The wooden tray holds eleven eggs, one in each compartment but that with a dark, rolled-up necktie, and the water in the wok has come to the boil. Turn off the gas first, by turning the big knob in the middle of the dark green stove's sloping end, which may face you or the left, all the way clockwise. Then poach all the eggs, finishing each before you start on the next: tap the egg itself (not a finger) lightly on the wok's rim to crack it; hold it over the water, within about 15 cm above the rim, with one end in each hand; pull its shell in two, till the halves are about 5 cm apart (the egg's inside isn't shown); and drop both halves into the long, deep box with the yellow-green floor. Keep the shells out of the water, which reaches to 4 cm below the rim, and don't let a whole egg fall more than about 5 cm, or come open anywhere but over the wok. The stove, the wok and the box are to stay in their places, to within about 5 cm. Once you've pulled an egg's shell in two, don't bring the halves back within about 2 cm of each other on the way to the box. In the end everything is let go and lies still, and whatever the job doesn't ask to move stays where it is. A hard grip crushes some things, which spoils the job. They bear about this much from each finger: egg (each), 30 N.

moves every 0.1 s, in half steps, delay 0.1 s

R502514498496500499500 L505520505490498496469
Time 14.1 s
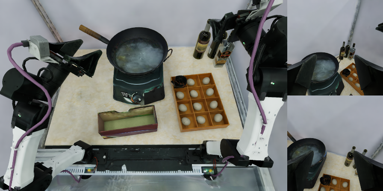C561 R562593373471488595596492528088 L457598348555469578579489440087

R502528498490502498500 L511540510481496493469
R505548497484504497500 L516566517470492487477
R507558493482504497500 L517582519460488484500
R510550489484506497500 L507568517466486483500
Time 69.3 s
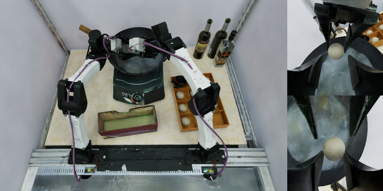C561 R495676413435559547503440580041 L489668410600498504505547412058

L526506504
L520506503
L514506504
L514506502
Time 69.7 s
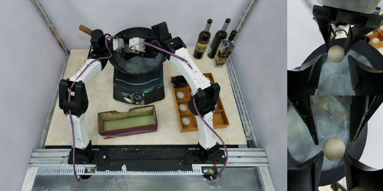C561 R495676413435559547503440580041 L491668410600498504505547412058

L514504502
L512504502
L510504500
L504502501
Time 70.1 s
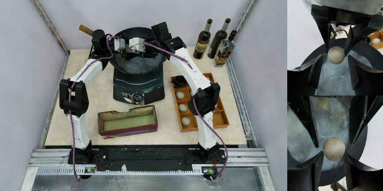C561 R495676413435559547503440580041 L493668410600498505505547412058

hold
hold
hold
hold
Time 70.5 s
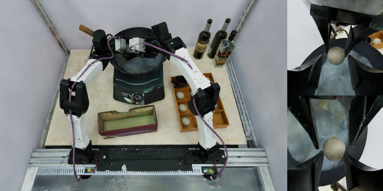C561 R495676413435559547503440580041 L493669410600499506506547412058

L500500500
L502502500
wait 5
L502498500500500500492
L502498500500500500492
L502498500500500500484
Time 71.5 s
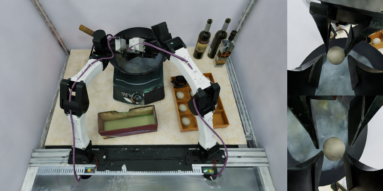C561 R495676413435559547503440580041 L493669410600499506506546412054

L502498498500500500484
L502500498500500500484
L500500500500500500489
L500500500500500500492
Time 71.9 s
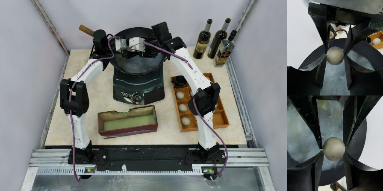C561 R495676414435559548503439579041 L494669410600499506506546412041

L500500500500500500492
R504502499 L494496499
R508502501 L490492496
R516502503 L485486496
R518502503 L477480492
R524502504 L471474489
